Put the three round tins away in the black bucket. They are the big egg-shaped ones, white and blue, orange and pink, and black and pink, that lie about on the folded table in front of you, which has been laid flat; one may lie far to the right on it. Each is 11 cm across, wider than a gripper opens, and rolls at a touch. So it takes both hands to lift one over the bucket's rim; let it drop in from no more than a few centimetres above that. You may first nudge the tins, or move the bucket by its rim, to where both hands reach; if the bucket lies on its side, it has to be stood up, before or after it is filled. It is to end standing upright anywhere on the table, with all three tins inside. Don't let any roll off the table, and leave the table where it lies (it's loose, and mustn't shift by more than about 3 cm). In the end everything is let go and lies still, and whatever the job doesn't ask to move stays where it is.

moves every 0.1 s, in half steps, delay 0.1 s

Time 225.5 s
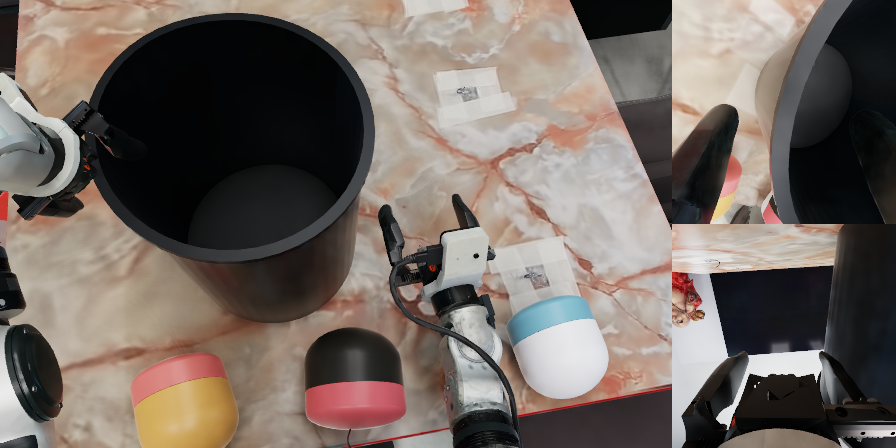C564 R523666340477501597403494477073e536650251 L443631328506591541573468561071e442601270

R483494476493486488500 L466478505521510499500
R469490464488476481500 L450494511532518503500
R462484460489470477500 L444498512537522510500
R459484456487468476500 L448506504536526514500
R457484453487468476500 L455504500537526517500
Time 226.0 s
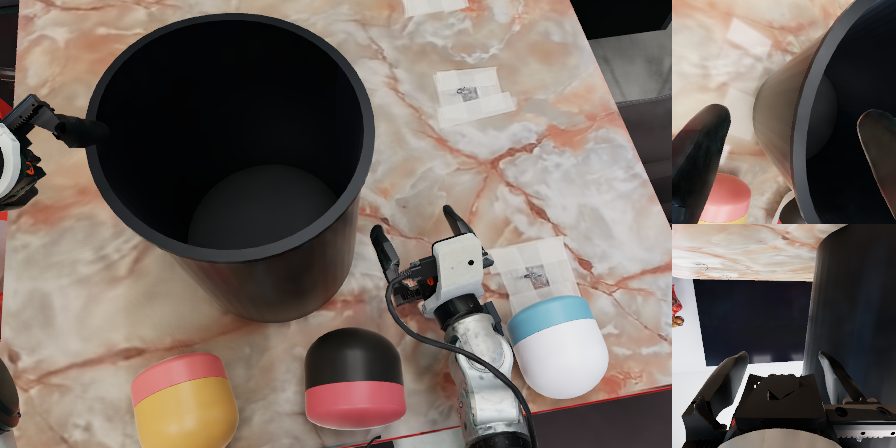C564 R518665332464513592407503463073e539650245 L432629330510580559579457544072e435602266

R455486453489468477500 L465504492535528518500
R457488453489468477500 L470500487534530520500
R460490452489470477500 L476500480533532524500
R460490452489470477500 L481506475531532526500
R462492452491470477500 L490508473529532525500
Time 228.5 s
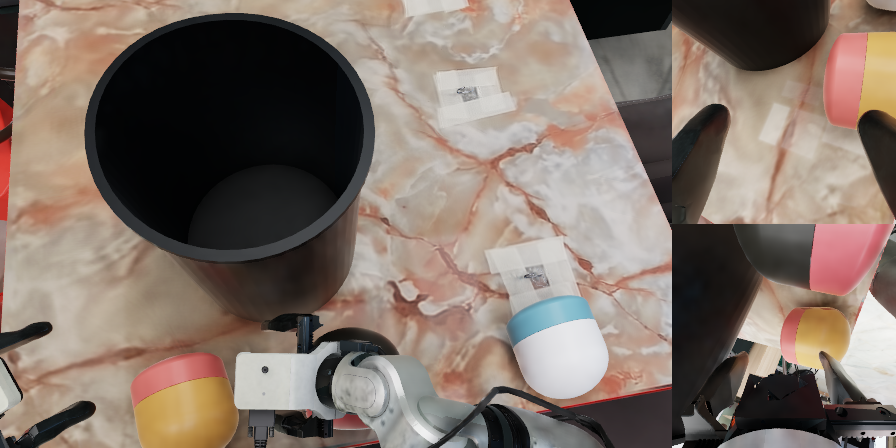C564 R478664288436573526502535407073e545643265 L433660287559561553544530416072e419620218

R490512490501494488500 L494526472501520513500
R490510491501494488500 L494524474501520513500
R487506493503494488500 L493526476499520512500
R493506496502496490500 L493522478500516510500
R494506499502498492500 L492518482500512508500
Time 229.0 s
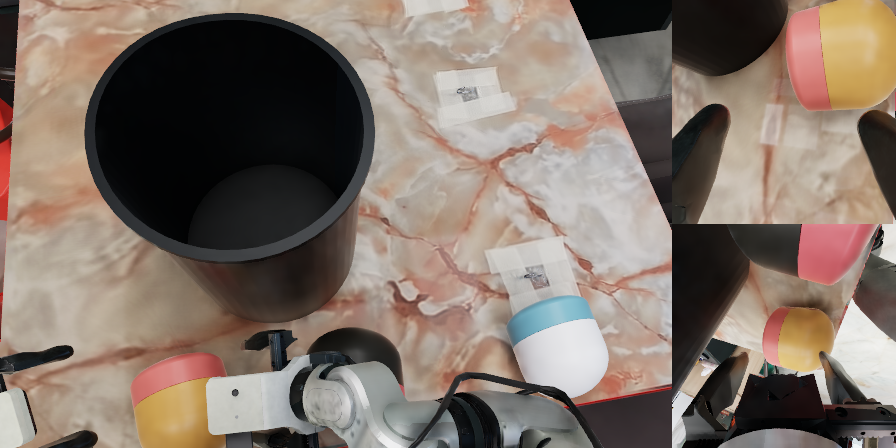C564 R475666284441578522512535407073e540641270 L435665282563565543527534410072e420622220

R494504501 L491516484500510508500
R491502502501498496500e484504500 L491514486501508506500
R493502503503498495500 L493514484499508506500
R492500506505498495500 L493514484499508506500
R495498505 L492510490499504506500
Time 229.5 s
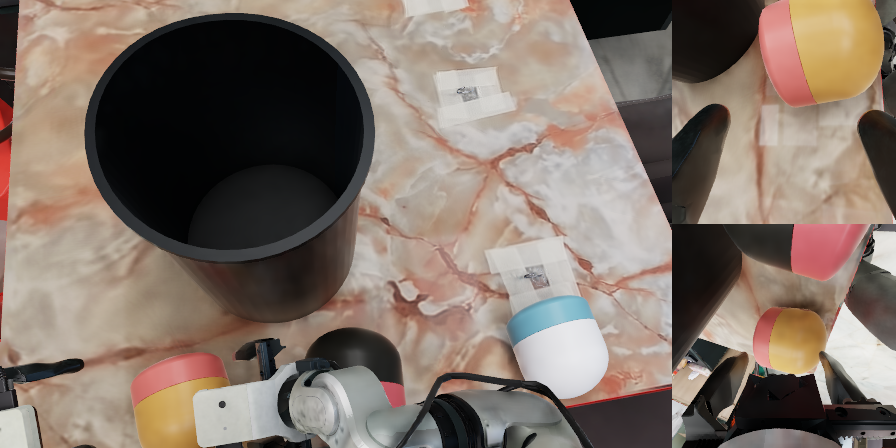C564 R474667282444580520517535408073e538641271 L435667280564567538517535408072e420623221

R498498508 L489506493
R500496510 L489502495
R499496512 L488500497
R499496512 L488500497
R499496512 L488500497
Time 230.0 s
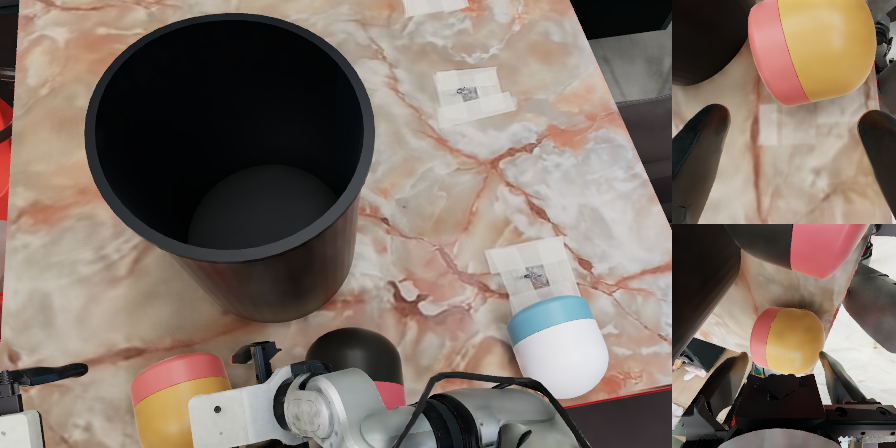C564 R474668282445581520518535408073e537641271 L436668279564568536515535407072e420623221

R500494510 L490498498
R498494508 L492498500
R499496504 L496498501
hold
hold
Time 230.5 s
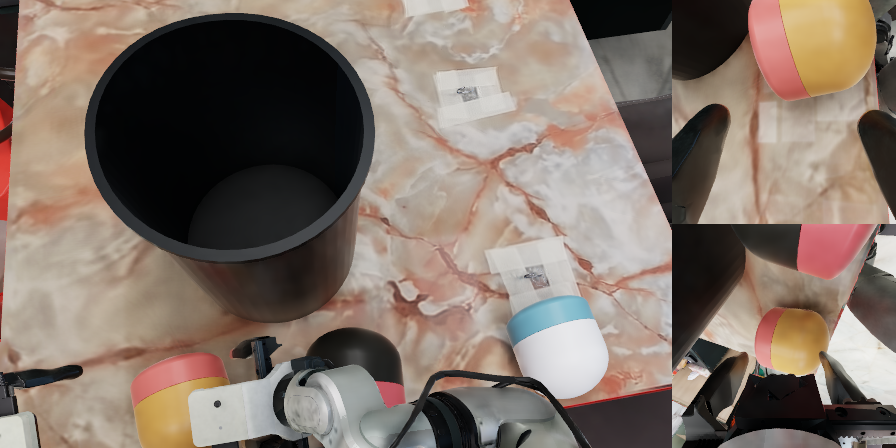C564 R473667283444580521517536408073e537642270 L434668278563568537516535408072e421624222

hold
R502520499498504501500 L501518506500504502500
R505538497497508503500 L503536513499508504500
R505562497496514507500 L509566516494514509500
R502572499496518509500 L509584512489516514500
R500552500498512508500 L507566504489514512500
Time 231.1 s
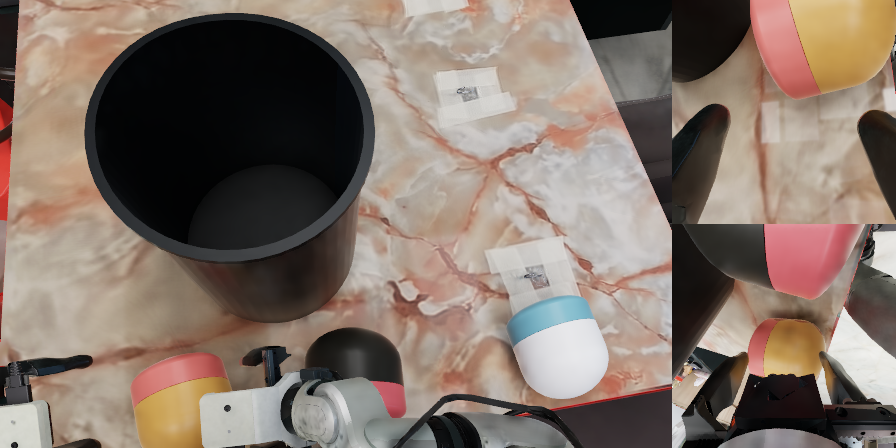C564 R475676282444580523508533406073e539645263 L435675283563570533509536407072e422627228

R496544501498512508500 L509560498489514514500
R491544496496514509500 L514556501491516514500
R481550492494512507500 L531554507493516511500
R471542493497506505500 L537548500494510507500
R464526494 L542532497495506503500
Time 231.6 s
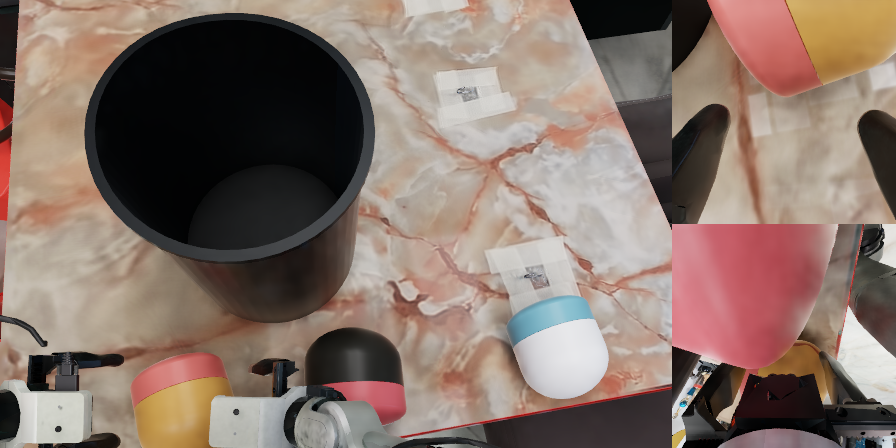C564 R473685283443577528497532405073e539648255 L438685285559576525499532405072e425631236

R463518491 L546516498
R465508492 L545506500
R466506488 L543502502
R469482491499492506500 L524478501501500504500
R467454492499486512500 L515458499501496504500
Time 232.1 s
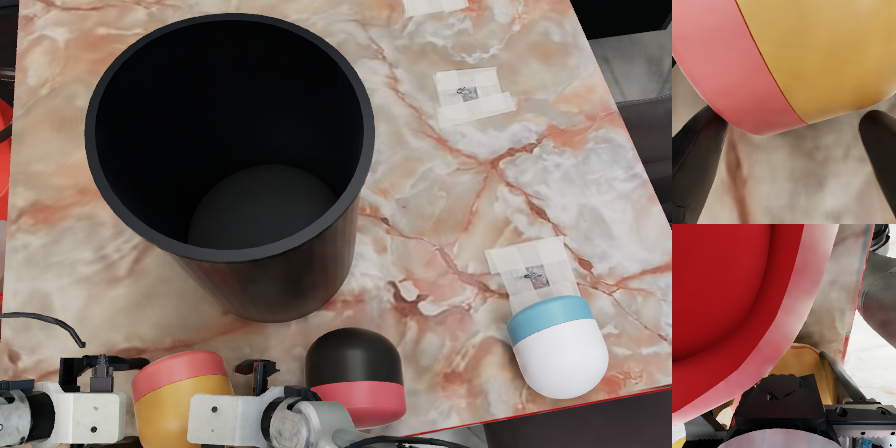C564 R468689284445579528496531405073e534648257 L443687285556579524499530405072e425631231

R462412495500478518500 L508418500501490506500
R461388499499474520500 L506390501501486506500
R463370500499474522500 L508370502503486507500
R467370499501476521500 L514366501505486505500
R474368498501478521500 L518366502507488504500e482448481
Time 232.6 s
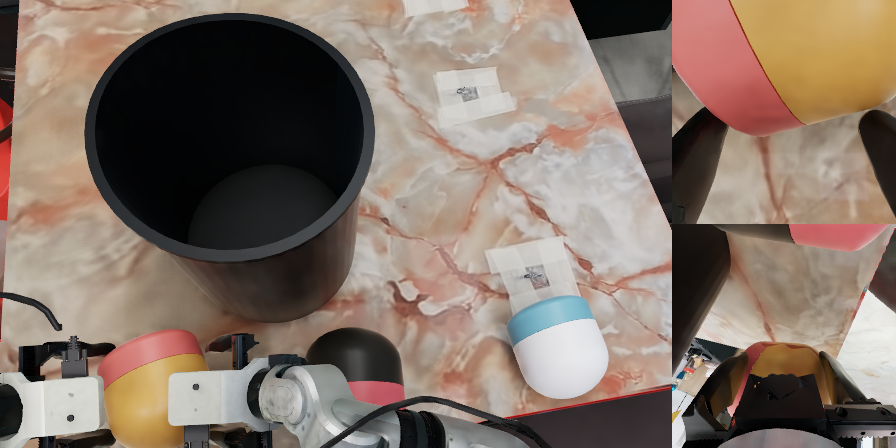C564 R463669287435573520507531405073e532644266 L439666284543585531508530405073e420621224

R476368499504480519500 L520366503507488504500e486448491
R479364501506480520500 L523366507510490502500
R480362499508480518500 L525366508512492501500
R487364505510480517500 L529370515515494499500
R490364510514480518500 L532374520515496499500e497432524
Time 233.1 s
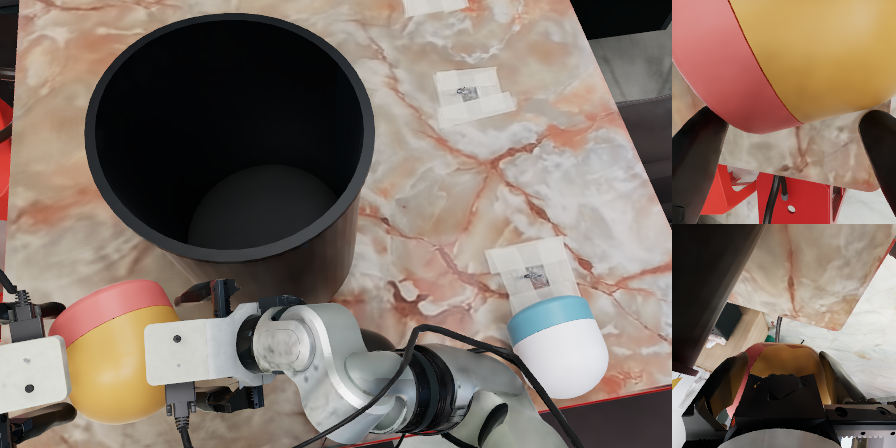C564 R462642291428567517512536408073e529633279 L438636287531585542516538409073e417608224

R496368526519480517500 L536386531517498498500e500438537
R501374531520480513500 L538402540515498495500
R510392554525482508500 L543428563518498492500
R515406567529482507500 L543448582520498494500
R515436569528482504500 L539482589518500494500
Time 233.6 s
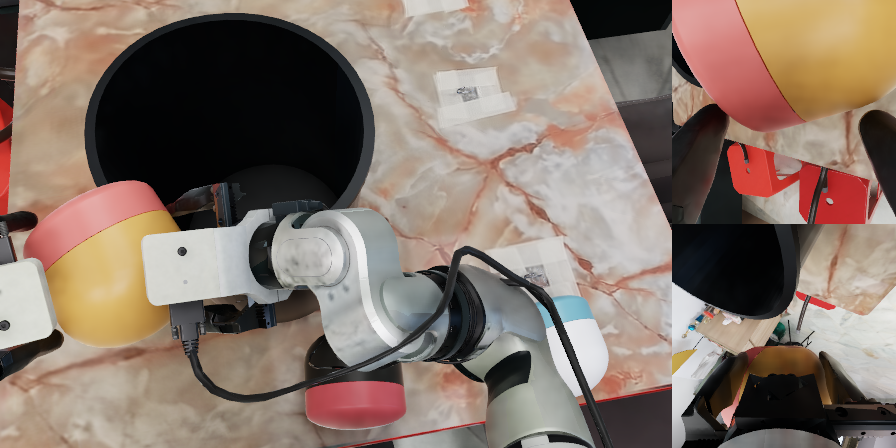C564 R467620306424560524513550414073e531620288 L445611298529576558518555419073e417598234

R510456564528484502500 L535498588517502496500
R507468559526484502500 L534508584517504498500e518510555
R509480560524486501500 L538512583519506498500e519512552
R507492559522486501500 L538520583519506498500
R509500560520490501500 L540524585519508496500
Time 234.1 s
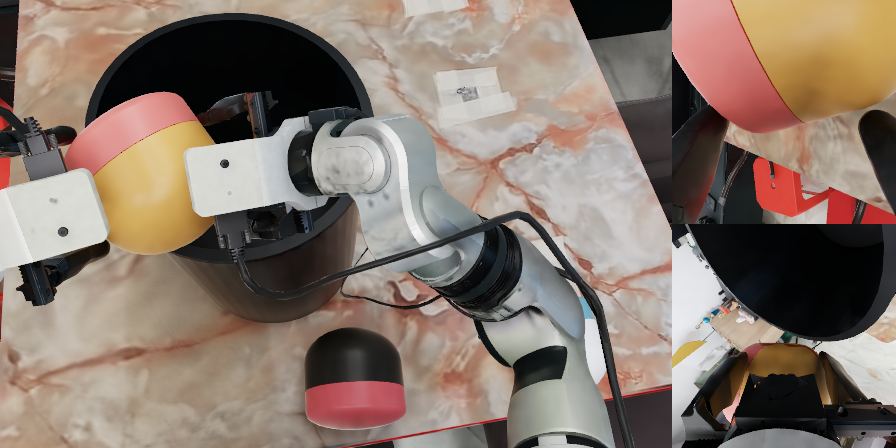C564 R473617323425558532516563424074e537617289 L450612316530568567521564426073e420600247

R498494534516490504500 L532514559515508499500
R497496530516490504500 L531512554515508499500
R497498530516490504500 L533514553515508499500
R500504537514490501500 L534516557515508497500
R497500530512490503500 L532510548515508499500
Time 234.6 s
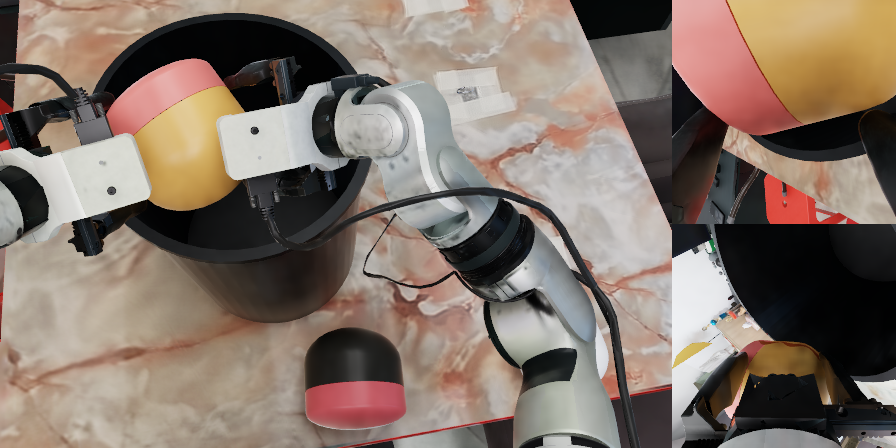C564 R477621335426556537517569430074e539617289 L453618328532562572522569431073e424605254

R494496519510490502500 L528504539514508501500
R491492514510492502500 L525500533512508501500
R490490510510492502500 L525498526512508501500
R488490507507492504500 L523496524510506500500
R487490503507492504500 L524496522510506500500
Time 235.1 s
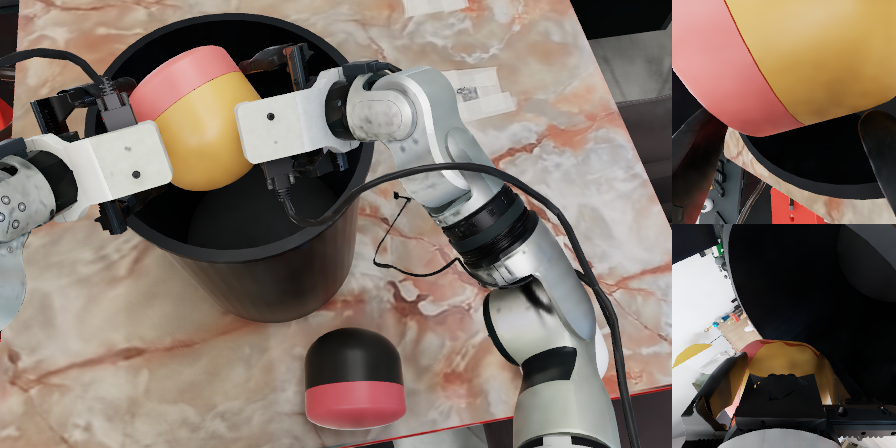C564 R479623340427556539518571432074e538616289 L455622333533559573522571433073e426608257

R487490503507492504500 L524494522510506500500
R487488503507492504500 L524492520510508500500
R487488503507492504500 L524492520510508500500
R484486498505492503500 L524490514508508500500
R483484494505492503500 L522488509508506502500
